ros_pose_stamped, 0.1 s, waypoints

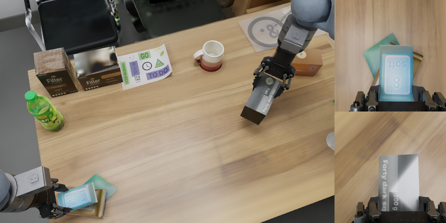R 437 -349 142, -22 21 -95, 74 68 -2, 59. L 317 270 85, 1 -25 -97, -100 -3 0, 51. Camera 119 51 899, 41 -13 -90, -30 -96 0
right_pose: {position: {x: 0.4373, y: -0.3492, z: 0.1417}, orientation: {x: -0.399, y: -0.904, z: -0.053, w: 0.144}}
right_gripper: {position: 0.0587}
left_pose: {position: {x: 0.3165, y: 0.2698, z: 0.0855}, orientation: {x: 0.711, y: -0.692, z: 0.091, w: 0.086}}
left_gripper: {position: 0.0505}

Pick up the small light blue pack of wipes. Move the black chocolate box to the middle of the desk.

right_pose: {position: {x: 0.4374, y: -0.3496, z: 0.1416}, orientation: {x: -0.399, y: -0.904, z: -0.052, w: 0.145}}
right_gripper: {position: 0.0452}
left_pose: {position: {x: 0.3165, y: 0.2688, z: 0.0853}, orientation: {x: 0.716, y: -0.687, z: 0.090, w: 0.087}}
left_gripper: {position: 0.0392}
